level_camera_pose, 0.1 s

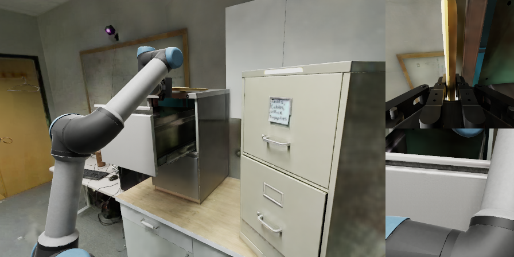R -153 32 1116, 18 8 98, -5 100 -7, 12. Camera 739, -1 23 97, 100 4 0
R462508529518508598495600493012

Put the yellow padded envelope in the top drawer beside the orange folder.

R460502526518506598497600495000
